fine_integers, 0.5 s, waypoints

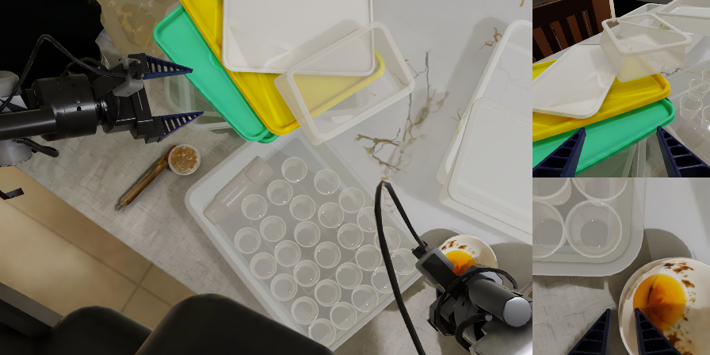R 332 -257 44, 23 25 -94, 93 -34 14, 24. L 410 239 171, 64 -69 -33, -75 -65 -9, 69. Camera 147 -19 1065, 21 10 -97, 44 -90 0
33226,-25658,4408,-24653,-17657,-5177,2370,41024,23912,17112,20322,-10105,15118,6906

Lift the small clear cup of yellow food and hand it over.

33231,-25640,4402,-24662,-17635,-5169,2516,33451,23453,16019,18946,-10838,13220,7022
